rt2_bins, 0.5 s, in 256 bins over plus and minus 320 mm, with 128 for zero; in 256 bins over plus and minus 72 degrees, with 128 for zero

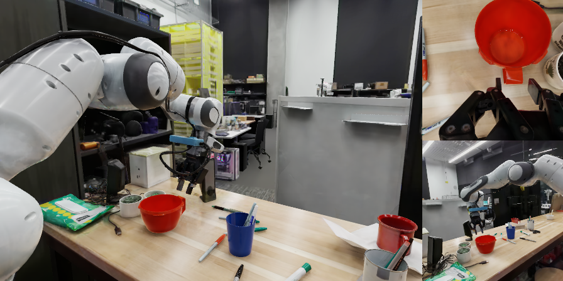R 612 151 98, -48 6 -88, 17 99 -2, 46. Camera -50 -390 437, 83 53 -19, 54 -84 0

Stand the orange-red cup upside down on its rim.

0 126 128 122 128 128 128 118
